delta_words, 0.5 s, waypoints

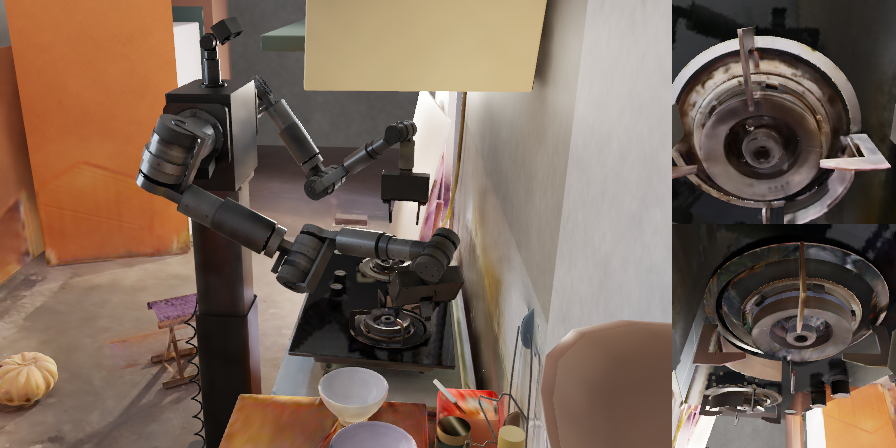R 189 741 1428, -12 82 56, -98 1 -21, 80. L 222 733 2046, -1 100 0, 98 1 -19, 80. Camera 960, 0 34 94, 100 0 0

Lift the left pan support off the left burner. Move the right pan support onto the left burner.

R left 2 down 8 away 6 tipaway 0 close 40 L left 4 down 10 away 2 tipaway 0 close 40
